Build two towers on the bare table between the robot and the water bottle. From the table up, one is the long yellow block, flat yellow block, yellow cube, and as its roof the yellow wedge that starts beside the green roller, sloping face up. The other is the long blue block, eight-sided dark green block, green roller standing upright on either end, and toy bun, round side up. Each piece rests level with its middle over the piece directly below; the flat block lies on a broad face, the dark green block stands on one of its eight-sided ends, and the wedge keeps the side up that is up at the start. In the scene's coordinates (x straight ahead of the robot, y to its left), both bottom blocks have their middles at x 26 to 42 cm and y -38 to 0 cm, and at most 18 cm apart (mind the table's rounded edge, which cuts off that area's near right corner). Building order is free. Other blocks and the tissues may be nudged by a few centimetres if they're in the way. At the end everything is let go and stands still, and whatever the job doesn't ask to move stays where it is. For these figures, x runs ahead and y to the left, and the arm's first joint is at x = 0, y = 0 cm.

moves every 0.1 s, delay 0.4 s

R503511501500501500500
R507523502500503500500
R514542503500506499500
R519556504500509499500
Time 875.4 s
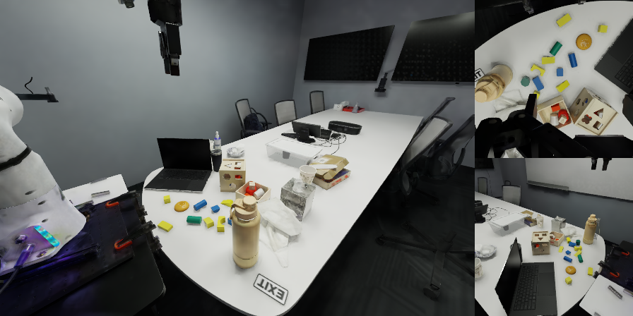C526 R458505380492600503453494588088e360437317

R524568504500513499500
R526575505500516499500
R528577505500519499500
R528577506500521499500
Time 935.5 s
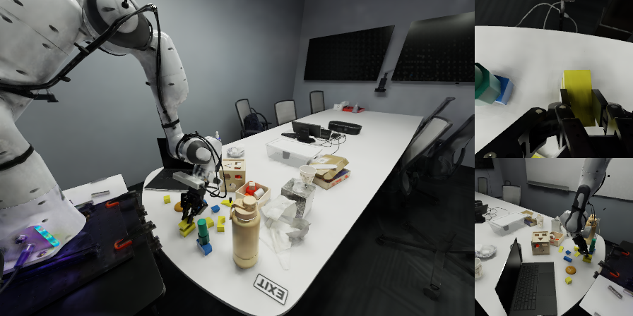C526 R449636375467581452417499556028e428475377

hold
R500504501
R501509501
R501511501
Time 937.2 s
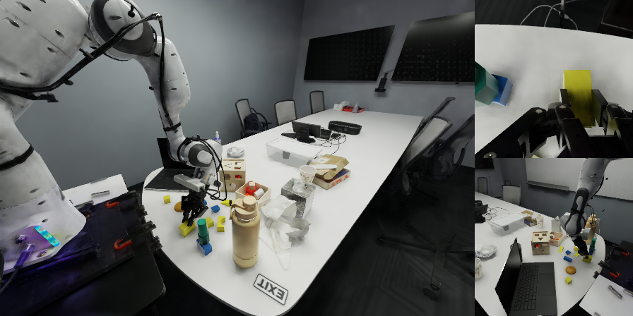C526 R449639374466580451418500557032e430478378

R495466518503504498500
R486453529505508497500
R468453541508514495500
R452457547510518494500
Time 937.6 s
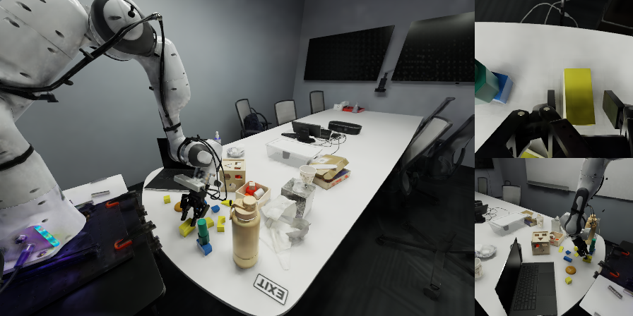C526 R450639375467581451418500557054e429477378

R444469549511521492500
R441479549512523490500
R442488548511524489500
R445493547510524488500
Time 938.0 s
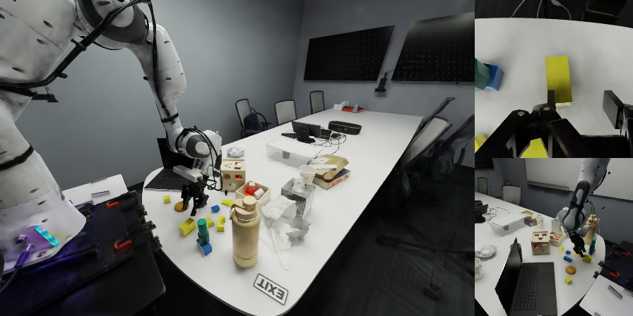C526 R448631385467585459423501563054e426471376

R449498545509522488500
R452501544508521488500
R459505538506517491500
R465508532504514493500
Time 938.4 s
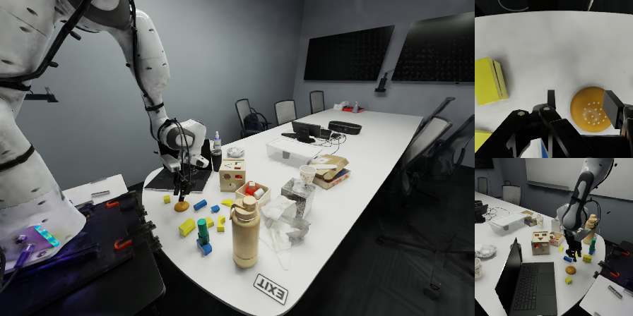C526 R433627402470592476439500579054e418463376

R476513521502510495500
R484517512501507497500
R492514505501505498500
R498510502501503499500
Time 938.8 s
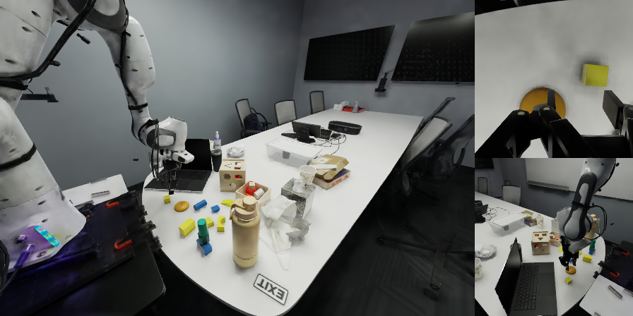C526 R419629417478597489455500589054e411462381

R501505501
R501502502
hold
hold
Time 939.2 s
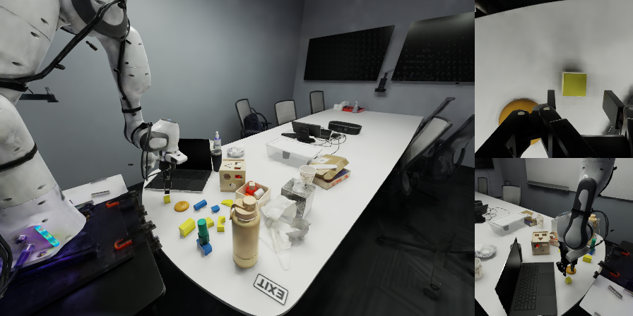C526 R413632421481598491460500592054e408465385

hold
hold
hold
hold
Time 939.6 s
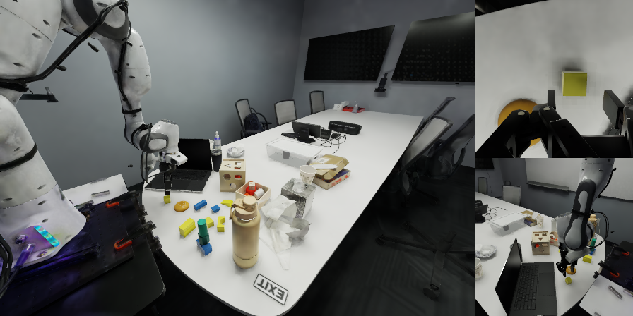C526 R413633421482598492461500592054e409465386

hold
hold
hold
hold
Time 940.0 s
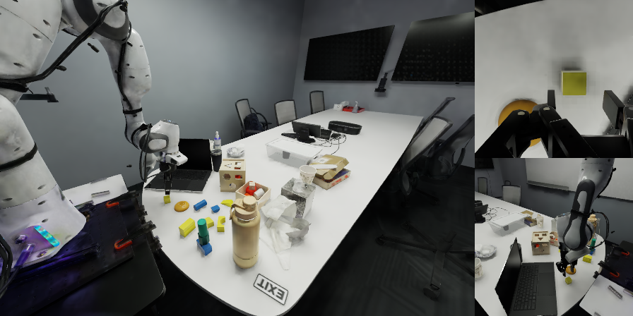C526 R413633422481598492463500593054e409466386

R499507502
R499515503
R497524503
R495531501499501501500
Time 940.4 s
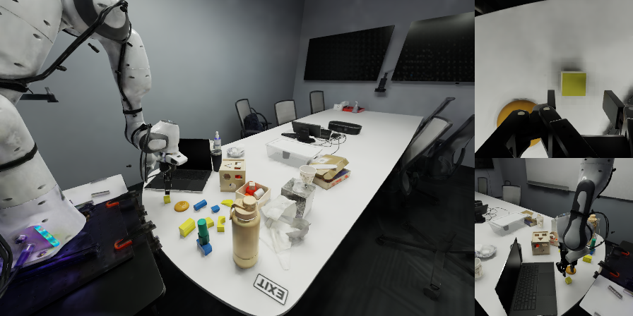C526 R413633422481598492462500592054e409466386

R494531499
R494529498
R495521498
R496515498
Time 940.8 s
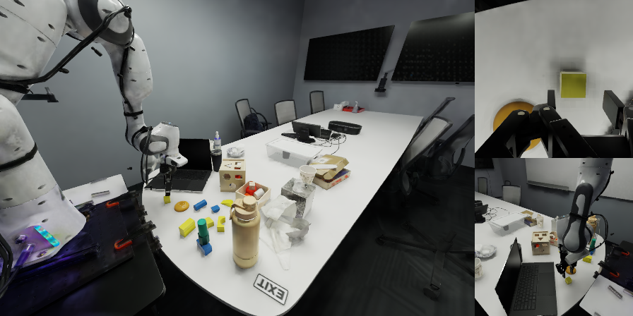C526 R413636422481598492462500592053e409469388

R498508500
R499503501
hold
R500498501
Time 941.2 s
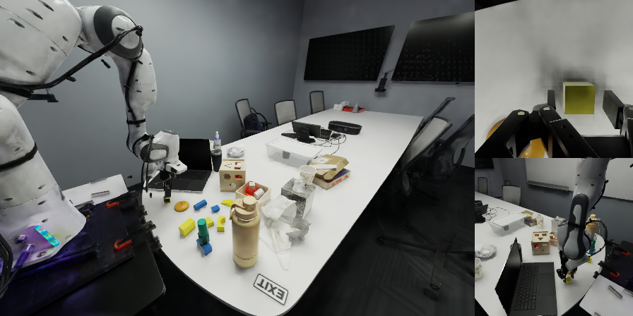C526 R411645421481598491462501593053e411475392

hold
R500499500
R500498500501500500460
R500498500501500500460
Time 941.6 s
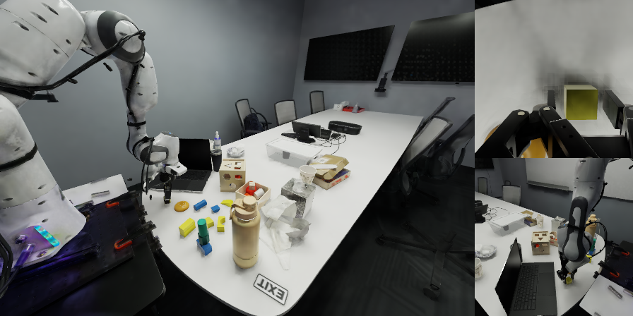C526 R411646421481598491462501593053e412477393

R500499499500500500460
R500499498500500500460
R502489496500499500469
R504479494500498500470
R513467482500494500470
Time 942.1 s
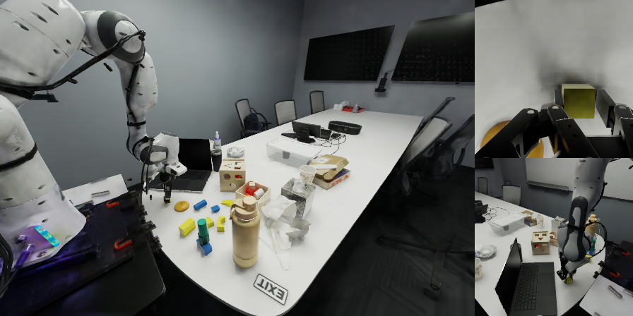C526 R411646421481598492462500593035e412477393

R521456471499490500490
R532454455499486500490
R540455444498482500490
R544461436497479501490
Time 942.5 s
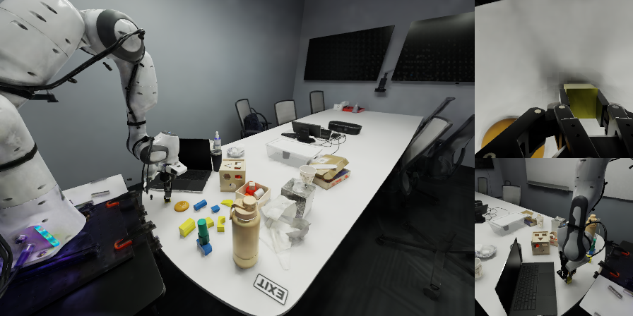C526 R412645421481598493461500592030e412475391

R544466434497477501490
R543473434497477501490
R543477436498477501490
R541483439498479501490
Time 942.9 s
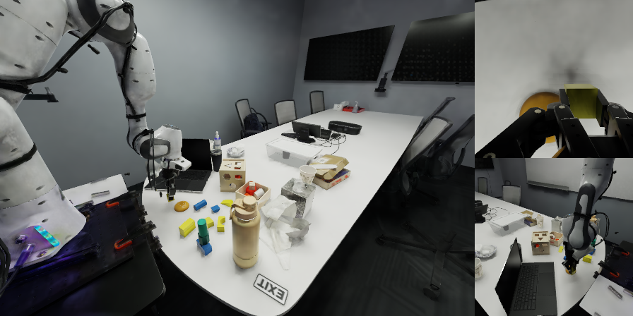C526 R421635411483598492449499586030e414467383

R539487441498480501490
R534494449498484501490
R529499456498487501490
R520505470498491500490
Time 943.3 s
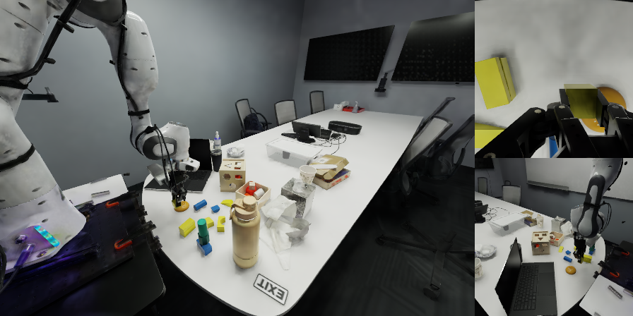C526 R436630392486598488431499573030e417460373

R514510480498493500490
R508510489498495500490
R506508495499497499490
R506506498
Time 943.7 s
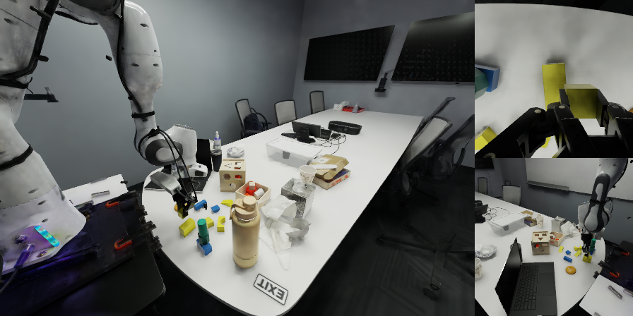C526 R446629377487598485421499562030e422460367

R507504498
R507503498
R507502498
R506502498
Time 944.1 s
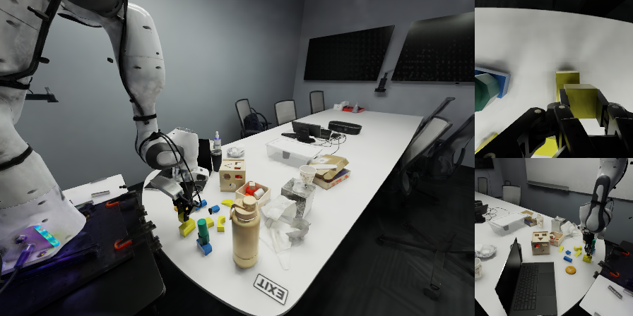C526 R447630374487598484419498559030e423461366

R504502499
R501501500
hold
hold
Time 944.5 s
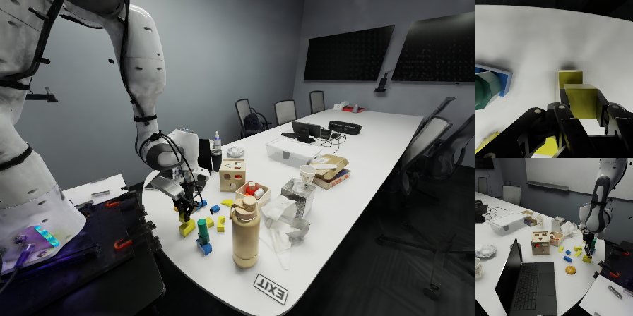C526 R448631374487598484418499558030e424461367

hold
hold
hold
hold
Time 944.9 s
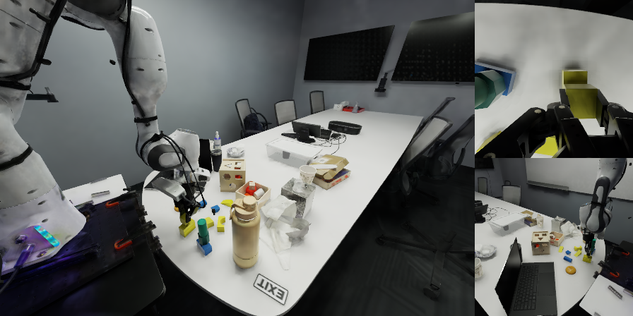C526 R449631373488598484418499557030e424462367

hold
hold
R500504500500497500490
R500509502500495500490
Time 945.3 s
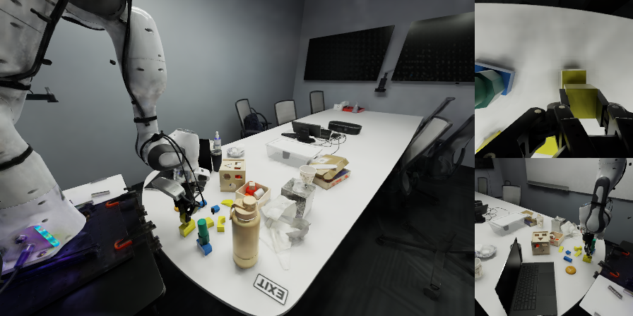C526 R449631374488598483418500558030e424462367

R500511502500496500490
R500512501
R501510500
R502507500
R503504500
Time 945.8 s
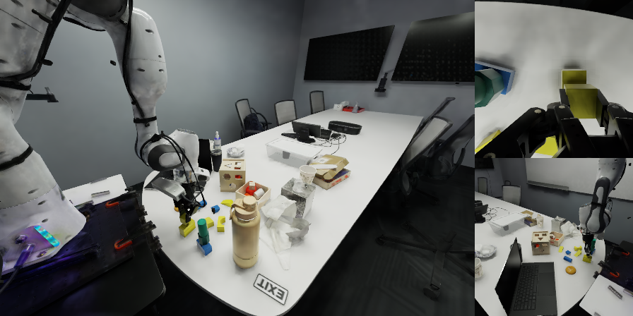C526 R449632374489598483417500556030e424462368

R502502500
R502501501
hold
R501501500500499500518
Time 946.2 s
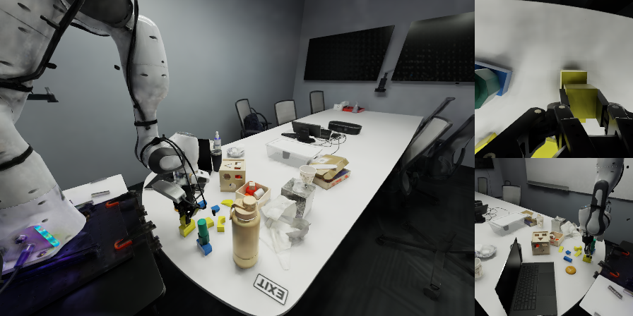C526 R448634374489598483417500556030e425465369

R501501500500499501518
R500501500500499501518
R500500500500499501510
R500490499
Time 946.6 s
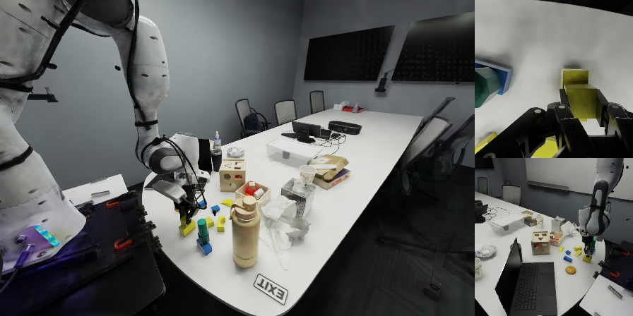C526 R449635374489598483417500556030e426465369

R499479499
R501465502497492502500
R503453504494484504500
R508452513490475505500
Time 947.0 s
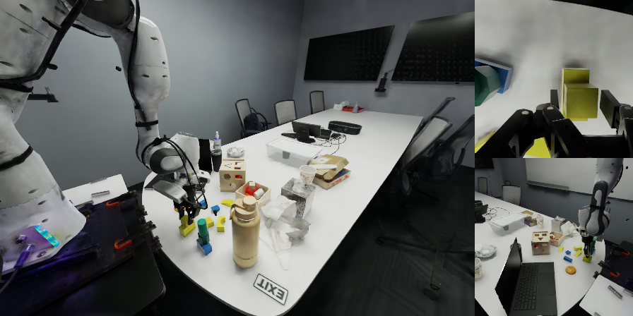C526 R449635374489598483416500555048e425465370

R513456522488468505500
R517470527485464504500
R519485529484462503500
R520500527483461501500
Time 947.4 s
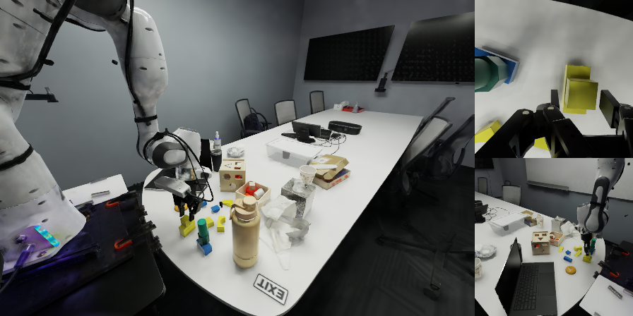C526 R451629375489597479411500546047e422461369

R522511525482460500500
R522522521482463498500
R522528518483465497500
R520531511486471497500
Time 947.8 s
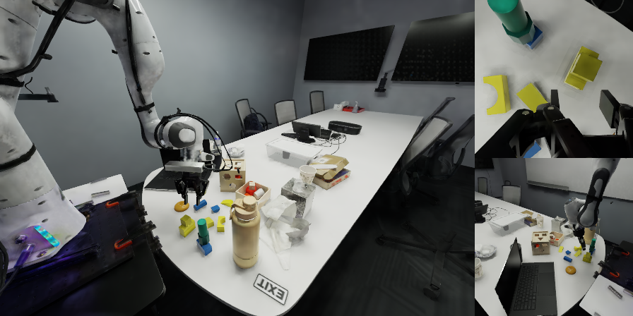C526 R455621384497593464400501509047e414458373

R519531505488476497500
R516525498491483497500
R514520496494488497500
R510512497497493498500
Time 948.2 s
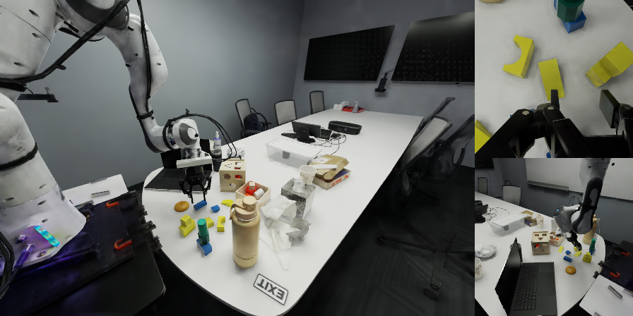C526 R460626392516587453405501470047e411466384

R507506500499497498500
R505502502
R503499503
R502499502
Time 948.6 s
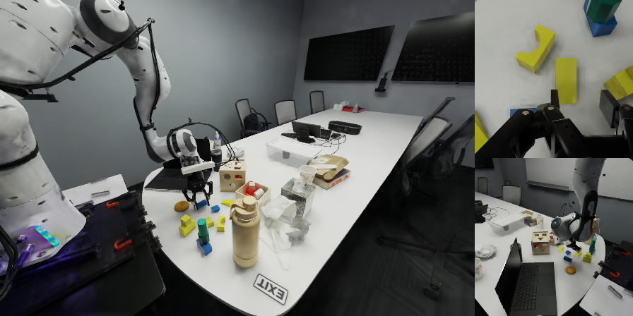C526 R463634391527581448412499452047e410474392

R501499502
hold
hold
hold
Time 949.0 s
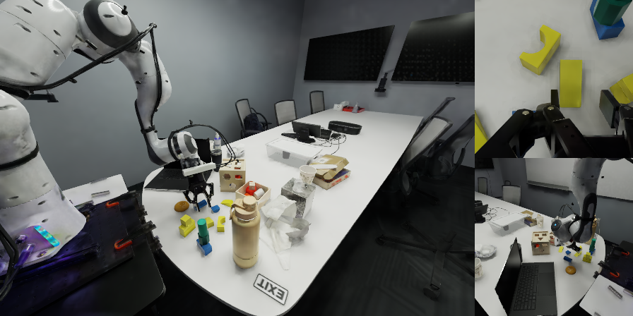C526 R465635391528581448413499451047e410476393

hold
hold
hold
hold
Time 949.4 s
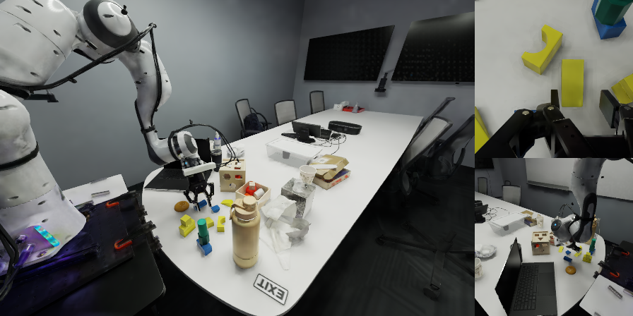C526 R465635391529581449413499451047e410476393

R504506496
R509513494
R512522489
R514528485
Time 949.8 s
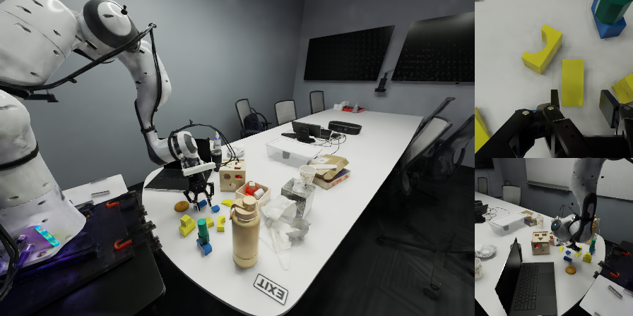C526 R465635391529581449413500451047e410477394

R511530485
R509528485
R506522489
R504516493
R503510497
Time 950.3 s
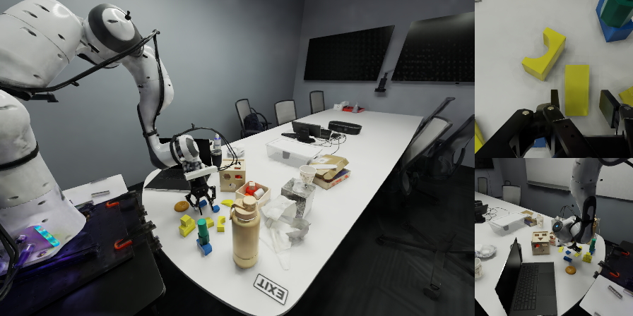C526 R468639388529581449413500451047e411480395

R502506500
R502503501
R501502500
R501502500
